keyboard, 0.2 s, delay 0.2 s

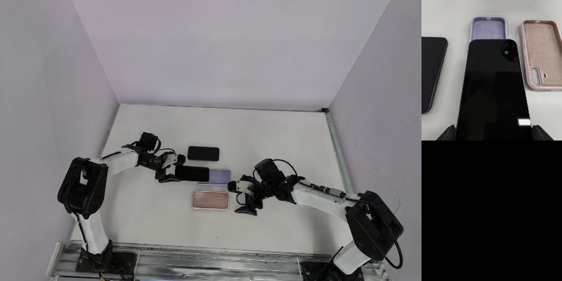R 100 897 345, -70 71 2, -5 -2 -100, 94. L -139 919 471, 75 66 -1, -2 1 -100, 71. Camera 992, 0 83 56, 100 0 0

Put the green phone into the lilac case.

R> d5 r1 s2 L> d2 f1 w2 j1 x40
